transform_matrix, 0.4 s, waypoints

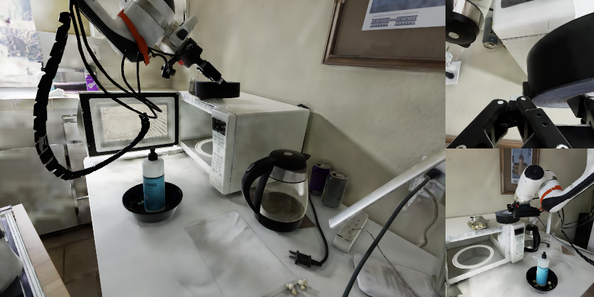R 631 -9 393, 65 -46 -61, 56 83 -2, 44. Camera 70 -513 465, 70 61 -36, 67 -74 7
matrix: -0.513 0.563 0.649 0.631 0.327 0.826 -0.458 -0.009 -0.794 -0.023 -0.608 0.393; gripper: 0.044

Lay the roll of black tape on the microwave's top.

matrix: -0.520 0.516 0.681 0.704 0.311 0.856 -0.412 -0.039 -0.796 -0.002 -0.606 0.397; gripper: 0.006
